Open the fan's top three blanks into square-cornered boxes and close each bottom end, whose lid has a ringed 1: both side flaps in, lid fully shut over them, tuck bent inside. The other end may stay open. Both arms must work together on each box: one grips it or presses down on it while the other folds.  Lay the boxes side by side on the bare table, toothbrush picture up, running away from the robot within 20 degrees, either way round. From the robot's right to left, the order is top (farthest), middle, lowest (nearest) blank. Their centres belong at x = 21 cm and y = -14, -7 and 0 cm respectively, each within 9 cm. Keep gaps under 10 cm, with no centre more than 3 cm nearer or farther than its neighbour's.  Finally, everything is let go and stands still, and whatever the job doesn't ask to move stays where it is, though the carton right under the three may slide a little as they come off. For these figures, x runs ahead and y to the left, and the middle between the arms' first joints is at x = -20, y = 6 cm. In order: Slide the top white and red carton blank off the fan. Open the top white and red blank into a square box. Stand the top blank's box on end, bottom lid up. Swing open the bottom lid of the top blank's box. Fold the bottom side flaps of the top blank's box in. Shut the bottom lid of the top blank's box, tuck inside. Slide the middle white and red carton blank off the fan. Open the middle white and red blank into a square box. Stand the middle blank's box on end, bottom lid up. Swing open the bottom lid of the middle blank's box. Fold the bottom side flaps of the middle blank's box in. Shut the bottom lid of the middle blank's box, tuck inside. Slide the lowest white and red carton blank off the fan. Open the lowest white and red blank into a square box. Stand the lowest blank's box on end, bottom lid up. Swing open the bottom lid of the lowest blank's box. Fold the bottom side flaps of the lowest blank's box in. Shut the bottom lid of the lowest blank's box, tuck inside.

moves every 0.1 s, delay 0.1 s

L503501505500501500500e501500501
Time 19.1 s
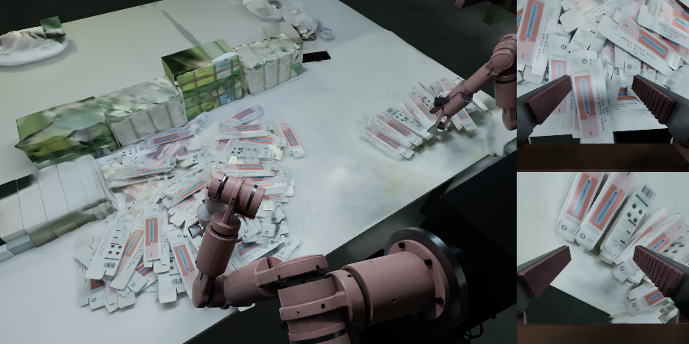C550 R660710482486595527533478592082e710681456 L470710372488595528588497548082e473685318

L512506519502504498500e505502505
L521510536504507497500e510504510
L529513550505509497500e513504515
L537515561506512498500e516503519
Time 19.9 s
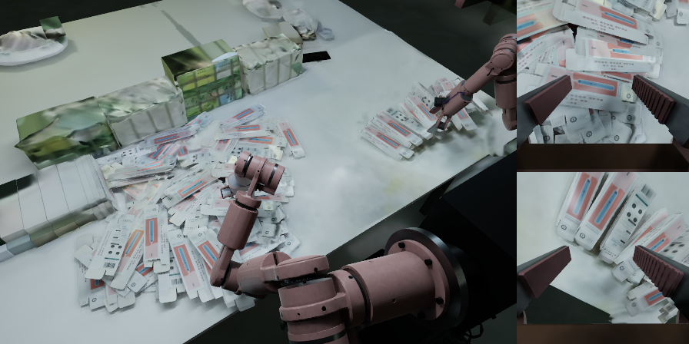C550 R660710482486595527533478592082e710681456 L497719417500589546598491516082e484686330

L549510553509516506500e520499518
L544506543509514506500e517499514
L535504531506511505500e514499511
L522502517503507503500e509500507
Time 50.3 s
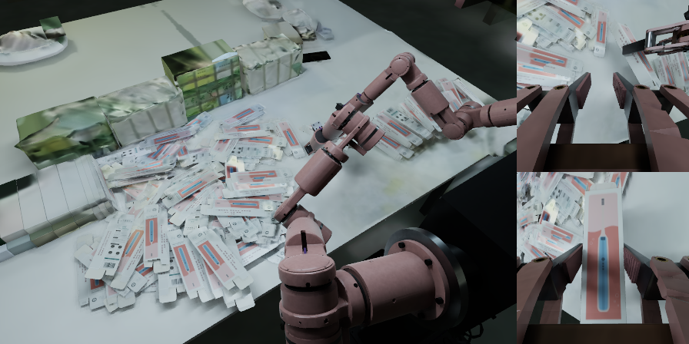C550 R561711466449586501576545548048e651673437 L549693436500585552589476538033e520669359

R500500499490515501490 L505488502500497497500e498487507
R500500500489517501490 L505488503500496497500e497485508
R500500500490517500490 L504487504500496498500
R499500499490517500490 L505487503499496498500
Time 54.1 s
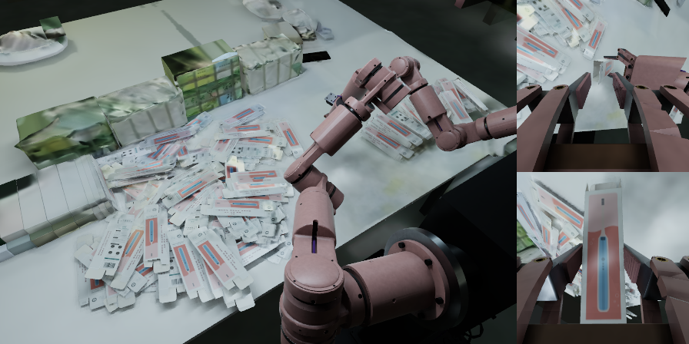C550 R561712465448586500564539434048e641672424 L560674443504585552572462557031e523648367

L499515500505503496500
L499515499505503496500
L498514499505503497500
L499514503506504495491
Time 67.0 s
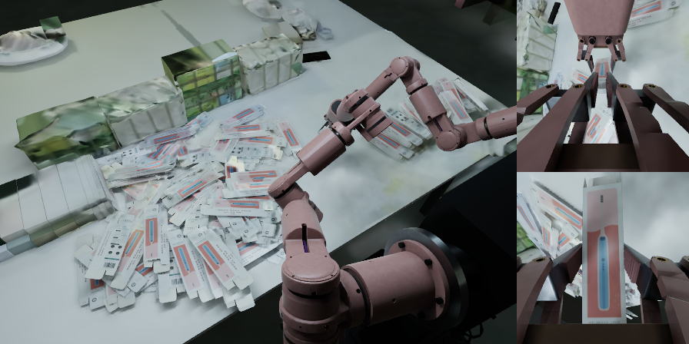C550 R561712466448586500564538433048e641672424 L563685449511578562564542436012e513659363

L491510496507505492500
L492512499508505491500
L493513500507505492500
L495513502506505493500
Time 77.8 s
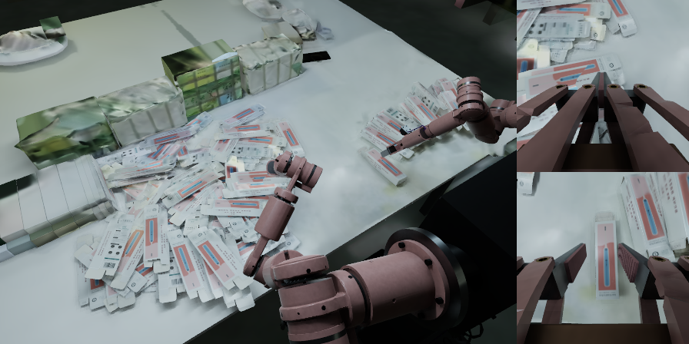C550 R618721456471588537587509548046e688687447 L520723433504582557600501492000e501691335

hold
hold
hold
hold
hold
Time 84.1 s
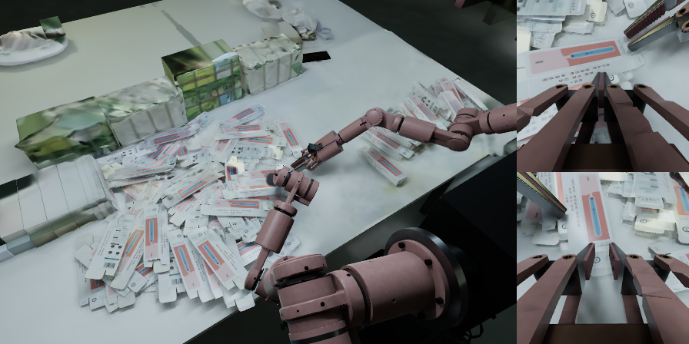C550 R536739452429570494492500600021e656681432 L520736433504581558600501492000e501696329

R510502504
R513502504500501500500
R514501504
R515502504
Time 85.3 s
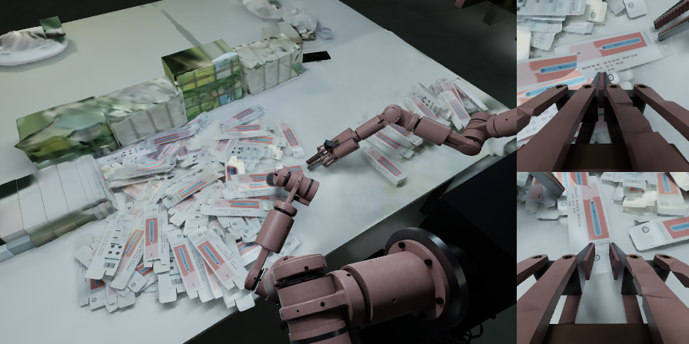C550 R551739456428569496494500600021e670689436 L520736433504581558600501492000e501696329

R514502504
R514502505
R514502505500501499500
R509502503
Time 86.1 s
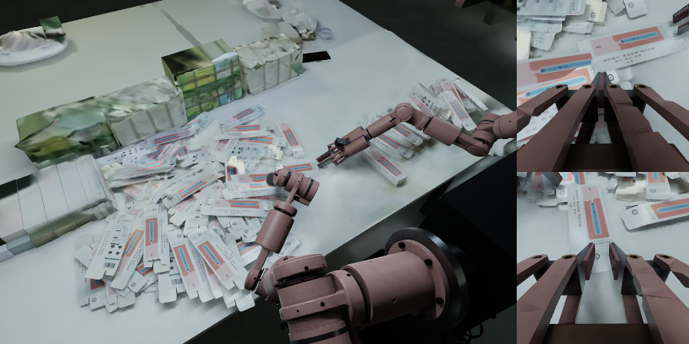C550 R561739459428569496495500600021e680692437 L520736433504581558600501492000e501696329

R514502504
R514502504
R515502505500501499500
R509502503
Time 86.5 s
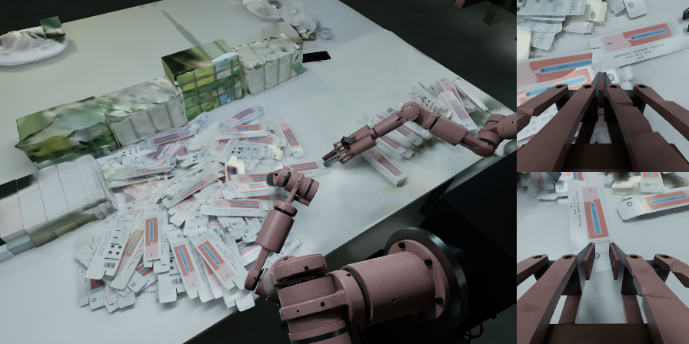C550 R567739461428569497496500600021e685693438 L520736433504581558600501492000e501696329

R509502502
R513501503
R514501505
R514502505500501500500
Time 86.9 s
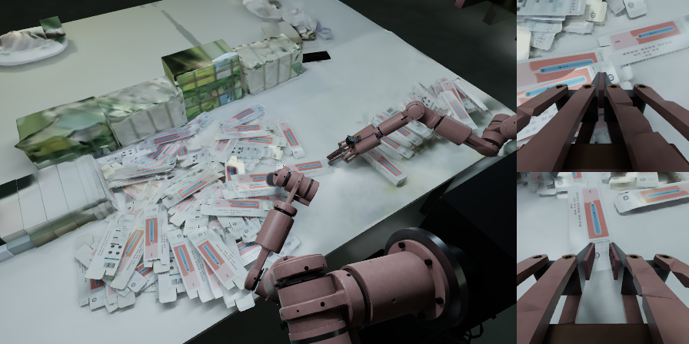C550 R571739462428569498497500600021e689693439 L520736433504581558600501492000e501696329

R514502504
R514502504
R515502504
R509501503
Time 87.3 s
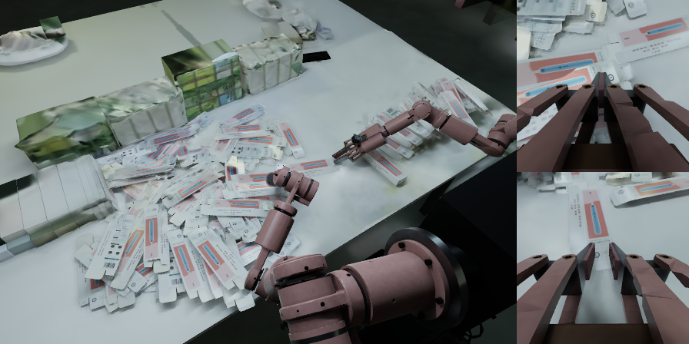C550 R577739464428569498498500600021e694694439 L520736433504581558600501492000e501696329

R509502503500501499500
R513502503
R514501504
R514502504500501500500
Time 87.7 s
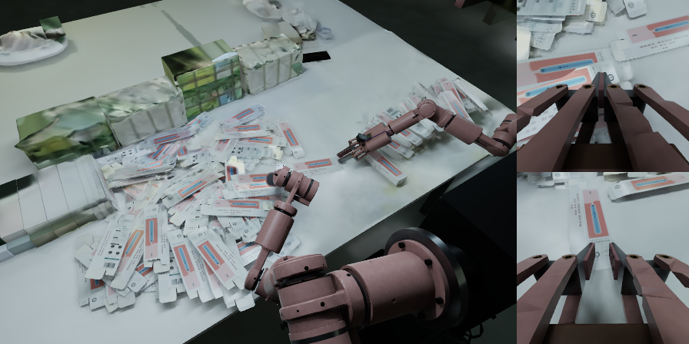C550 R581739466428569499498500600021e699694440 L520736433504581558600501492000e501696329

R514502504
R515502504
R515502504
R509502503
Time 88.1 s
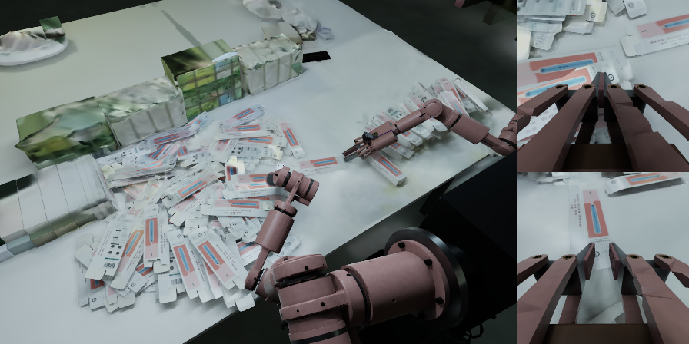C550 R587739467428569499499500600021e703694440 L520736433504581558600501492000e501696329

R505502501 L500495499
R505502501 L500489499
R504498501 L503489504
R502495500 L506491508
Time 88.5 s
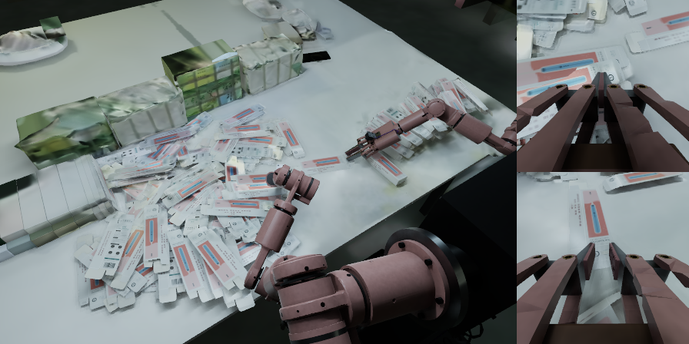C550 R589739468428569499499500600021e705694440 L520734433503582557600501492000e502695330

R501494500 L507491508
R500494500 L506491508
R494495499501500499515 L506493508
R489495498501499497515 L507496508
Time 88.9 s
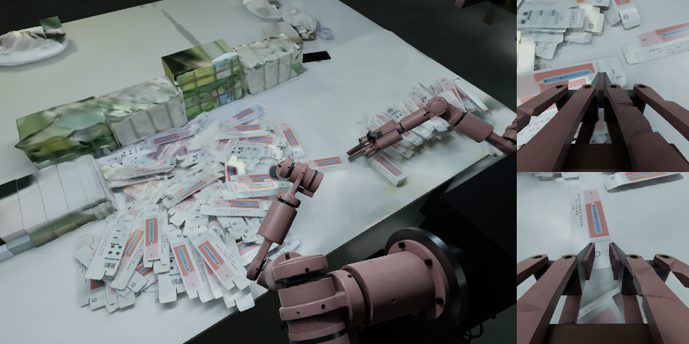C550 R589738468429571500500500600024e704693441 L523731436504582557600501492000e503693334

R487493497500498497511 L507497508
R487493498500498498500 L507497509
R487494497500498498500 L507497509
R490496498 L505498506
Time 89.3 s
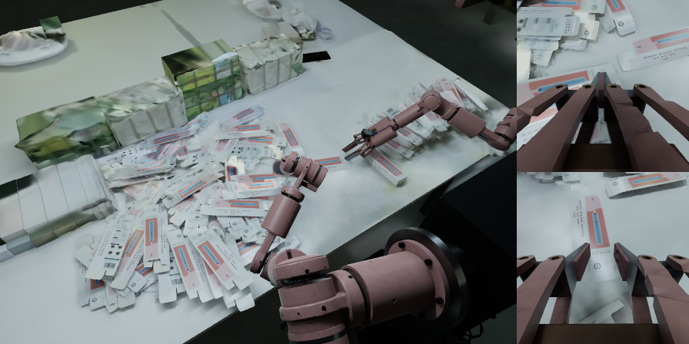C550 R584735466433574498496500600035e697691444 L526730440504582557600501492000e505691337

R490497498500499498516 L505498506
R488499497501499497516 L506499507
R486498496501498498511 L507498508
R486498496500498498500 L507498508
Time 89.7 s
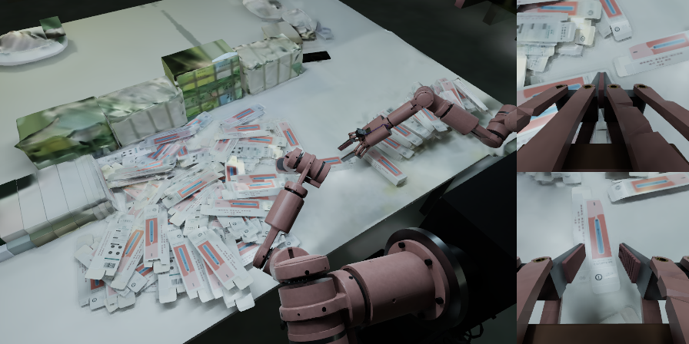C550 R579735465435576497495499600050e691689445 L528729442504582557600501492000e507689340

R486498497500498497500 L507498508
R488498497 L506499507
R487499497500499498516 L506499507
R487501496500498497516 L507499508
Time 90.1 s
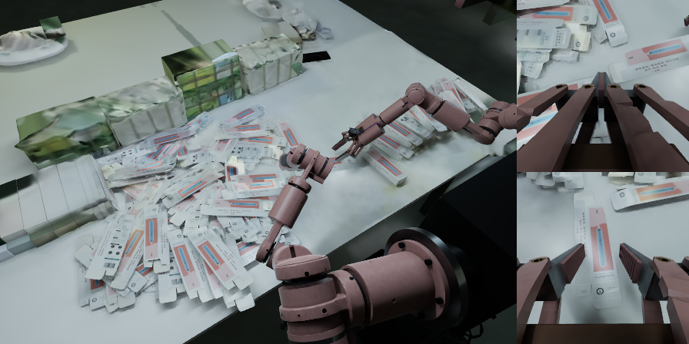C550 R574735464439579495493500600054e683686446 L531729445504582557600501492000e509687343

R486501496500498498511 L507499508
R486500497501498498500 L506500507
R488500497501498497500 L506500507
R488499497 L505500507
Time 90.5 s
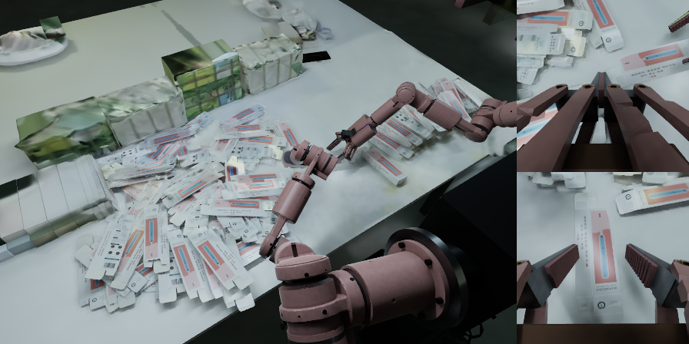C550 R568735463442581494490499599065e676683446 L534729449504582557600501492000e511686345

R493499498 L503499504
R494501498500499498517 L503500503
R493503498500499498517 L504502504
R492501498500499499512 L504501504
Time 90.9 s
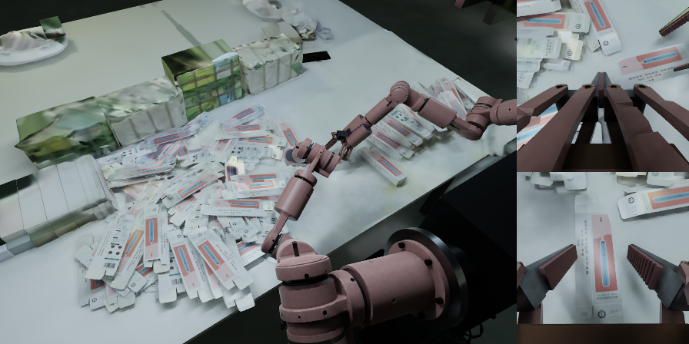C550 R564735462443582494488500599078e671681446 L535730451504582557600501492000e512684346

R493502498500499498500 L503501504
R494502498500499498500 L503501504
R494501498 L502501503
R494502499500499499500 L502501503
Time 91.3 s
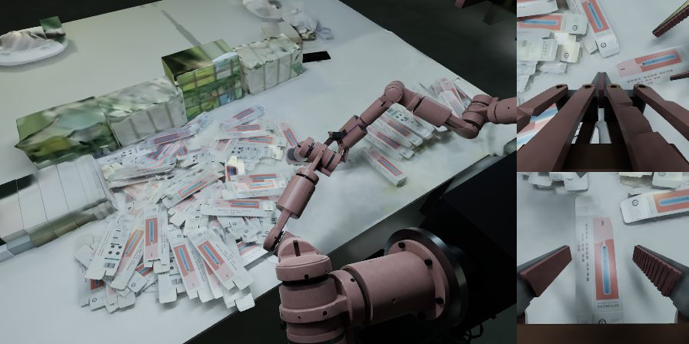C550 R562736461446584493487500599081e667679445 L536730452504582557600501492000e513684347

R495502499 L502501502
R496500499500499499500 L502500502
R497501499 L502501502
R497501499 L502500502
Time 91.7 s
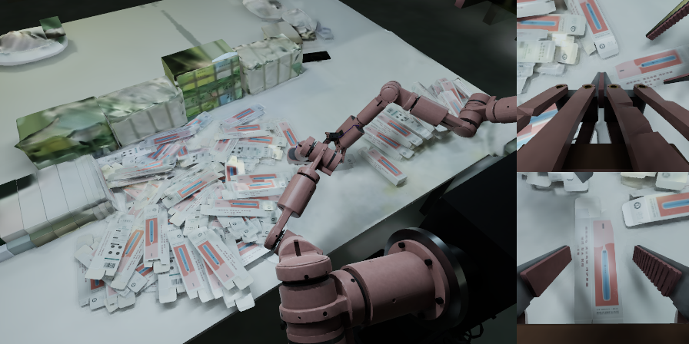C550 R560737461447584492486500599081e664677445 L537731453504582557600501492000e514683348

R498502499 L501501501
R499502500 L500502501
R500502500 L500503500
R500503500 L500502500
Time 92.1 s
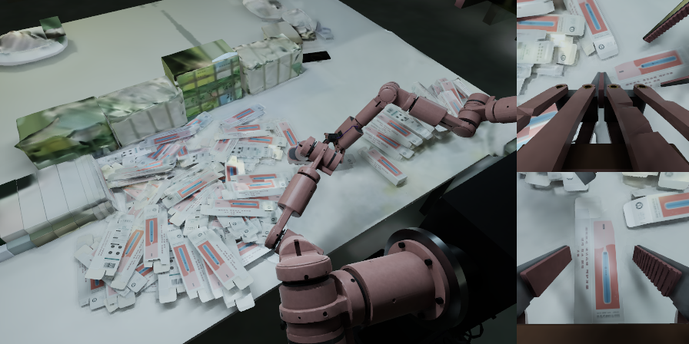C550 R560738461447585492486500599081e663677444 L537731454504582557600501492000e514683348

R500503500 L500502500
R500502499 L500502500
R501502500 L500502500
R500503500 L500502500
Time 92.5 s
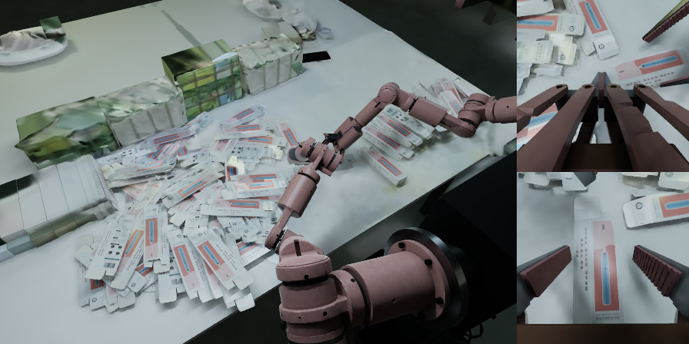C550 R559738461447584492486500599081e663677444 L537732454504582557600501492000e514683348

R500503500 L500502500
R500502500 L500503500
R500502500 L500503500
R500503500 L500502499
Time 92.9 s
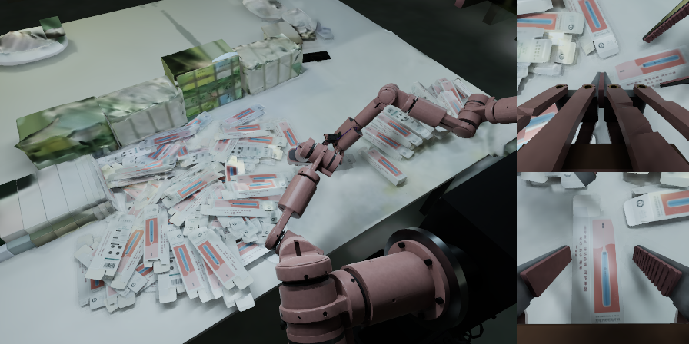C550 R559739461447584492486500599081e663677444 L537733454504582557600501492000e514683348

R500502500
hold
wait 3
R500502497500499499500 L501502501
R499503495500498499500 L502503503
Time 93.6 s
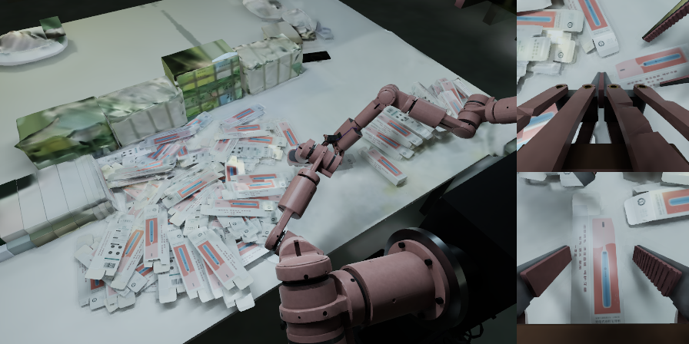C550 R560741460448585492485500599081e663678444 L538733454504582557600501492000e514683348

R499503495500498500500 L502502502
R499503495500498500500 L501502502
R499503496 L501502502
R499502497 L501501501
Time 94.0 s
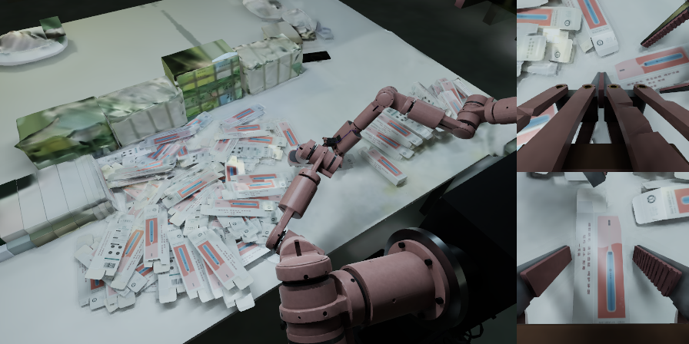C550 R559742459448585491483500598081e662678443 L538735454504582557600501492000e515683348

R501502499 L502501502
R502502500 L502502502
R502502500 L502502502
R501502500 L502502502
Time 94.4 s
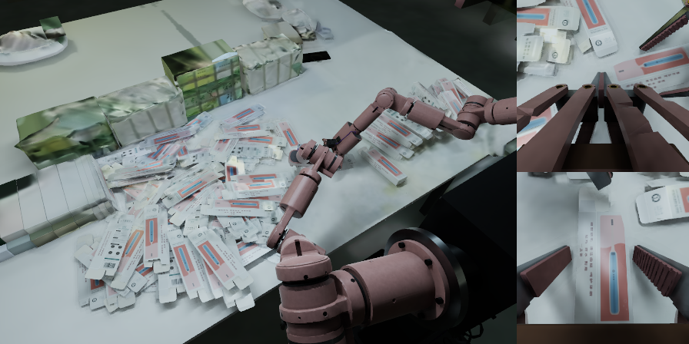C550 R559743458448585490482500598081e662678443 L539736455504582557600501492000e515683348

R501502500 L501502501
R501501500 L501501501
R501501500 L501501501
R501501501 L501501501
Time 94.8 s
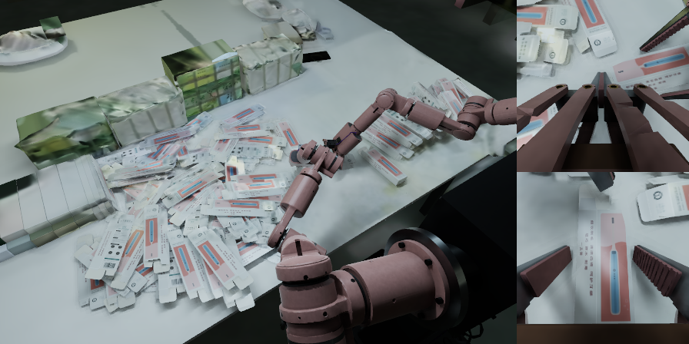C550 R559743458448585490482500598081e663678443 L540736456504582557600501492000e515682349

R501501501 L501501501e495498502
R501501500 L501501502e495498502
R502501500 L500501502
R502501500 L501501501
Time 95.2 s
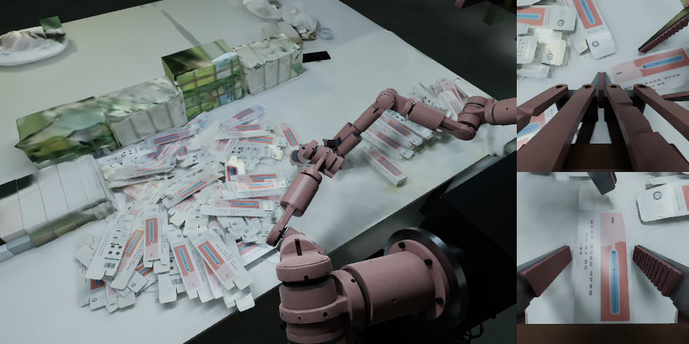C550 R560743458448585490482500598081e663679443 L540737456504582557600501492000e515682349

L501502501
R501501501 L501502502
R501501501 L501501502
R501501500
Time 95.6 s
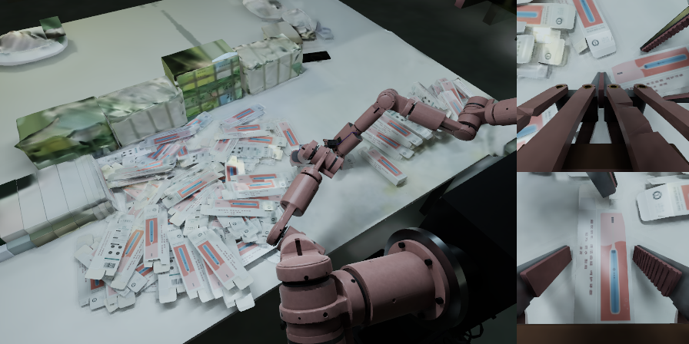C550 R560743458447585490482500598081e664679443 L540738457504582557600501492000e515681350

hold
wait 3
R499498500
R498495500
R498497501
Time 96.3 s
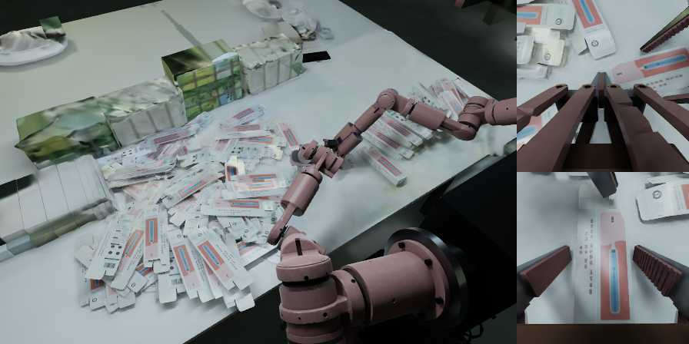C550 R560743458448585490482500598081e664679443 L540738457504582557600501492000e515681350

R499499502
R500500501
R500501501
R501502500
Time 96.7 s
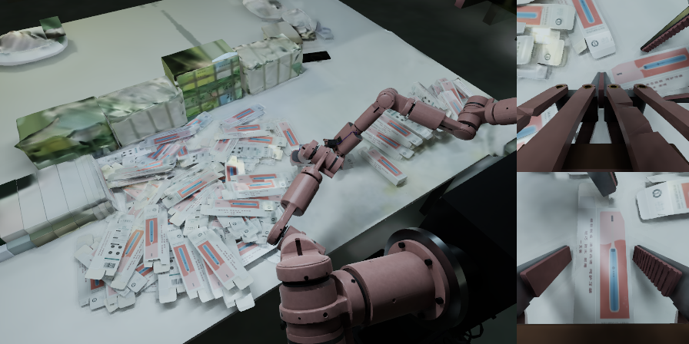C550 R560743458448585490482500598081e663679443 L540738457504582557600501492000e515681350

R501502500
hold
R501501500
hold
